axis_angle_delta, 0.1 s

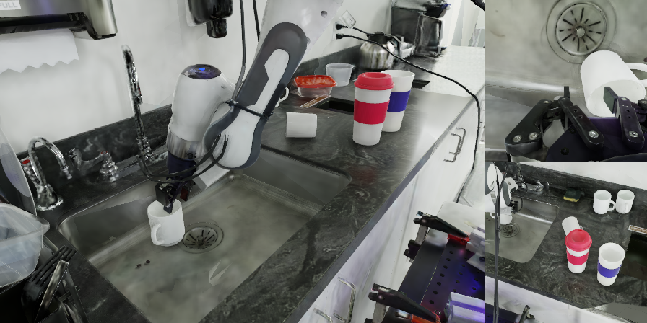R 673 200 -63, 33 6 -94, -15 99 1, 50. Camera 113 582 384, 59 -66 -46, -76 -65 -4

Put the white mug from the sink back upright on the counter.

position: 0.8 0.3 -1.4; rotation: 0.28 -0.96 -0.01 1.6; gripper: 4.6
